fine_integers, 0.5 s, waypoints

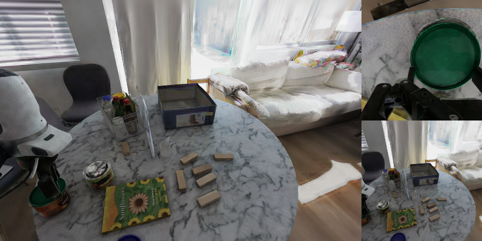R 308 -10 69, -7 2 -100, 31 95 0, 79. Camera 296 -466 504, 67 47 -57, 57 -82 1
30820,-1007,6858,-4824,-30290,-163,7872

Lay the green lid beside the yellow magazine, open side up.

30788,-932,12254,-4760,-30328,-135,3936
